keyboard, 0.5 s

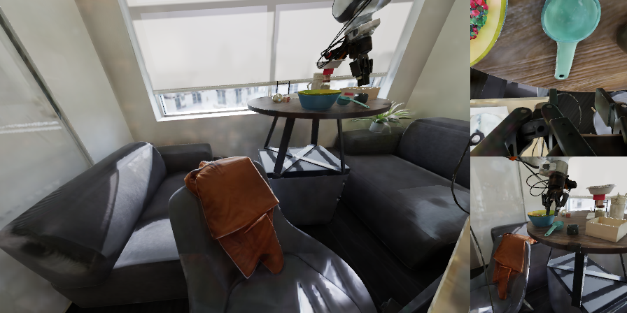R 552 50 703, 20 93 -32, 87 -2 50, 43. Camera 150, -3 47 88, 100 6 0

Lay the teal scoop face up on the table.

-
